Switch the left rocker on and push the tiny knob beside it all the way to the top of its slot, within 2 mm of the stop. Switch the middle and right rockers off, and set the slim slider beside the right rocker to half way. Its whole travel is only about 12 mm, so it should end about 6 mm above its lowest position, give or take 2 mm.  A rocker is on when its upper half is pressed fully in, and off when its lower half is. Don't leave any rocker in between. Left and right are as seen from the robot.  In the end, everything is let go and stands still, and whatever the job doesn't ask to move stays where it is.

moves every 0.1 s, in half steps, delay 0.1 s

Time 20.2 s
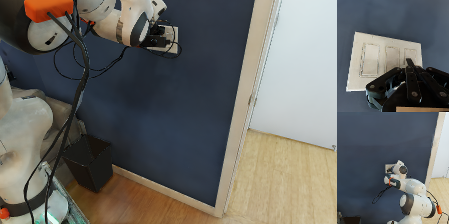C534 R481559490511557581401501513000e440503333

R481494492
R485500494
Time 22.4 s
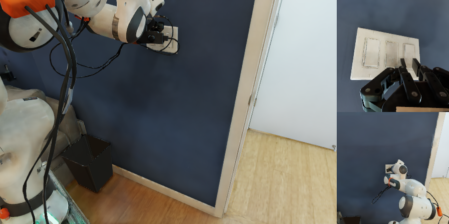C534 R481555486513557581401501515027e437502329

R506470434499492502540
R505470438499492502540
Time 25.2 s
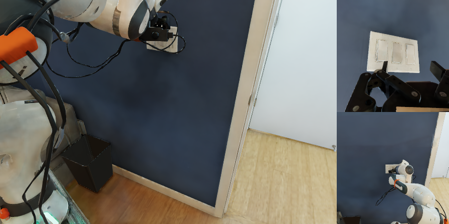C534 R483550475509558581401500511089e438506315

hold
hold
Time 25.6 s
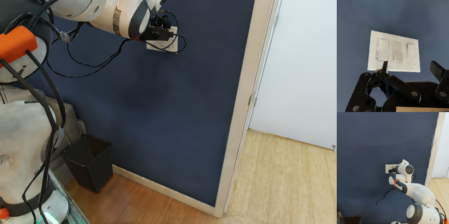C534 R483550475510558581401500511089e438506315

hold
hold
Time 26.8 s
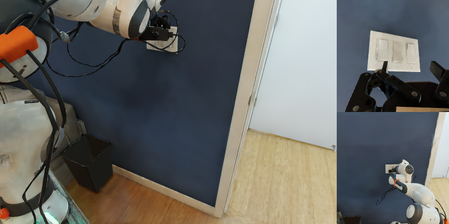C534 R483550475509558581401500512089e438506315

hold
hold
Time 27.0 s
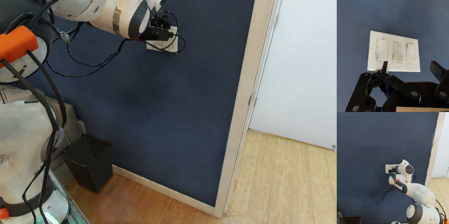C534 R483550475509558581401500512089e438506315

done
